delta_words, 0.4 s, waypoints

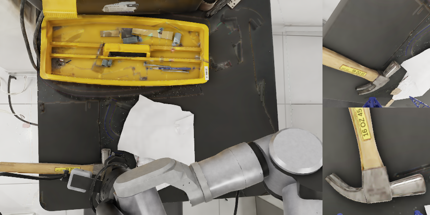R -67 737 -132, -38 92 3, 21 6 97, 60. L -308 642 -42, 48 88 5, 65 -39 65, 0. Camera 847, 11 99 6, 99 -11 0

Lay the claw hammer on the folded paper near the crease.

R left 23 down 10 near 11 tipaway 4 ccw 11 tipright 1 close 1 L right 0 tipaway 0
